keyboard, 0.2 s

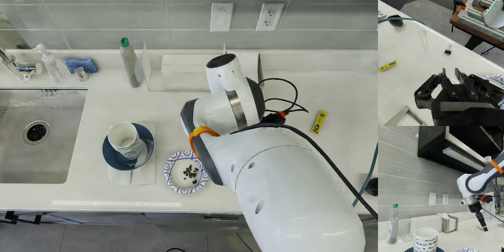R 183 735 276, 34 88 -32, -82 12 -56, 32. Camera 852, -1 89 45, 100 1 0

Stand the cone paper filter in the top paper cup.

> d51 f15 s5 k3 q2
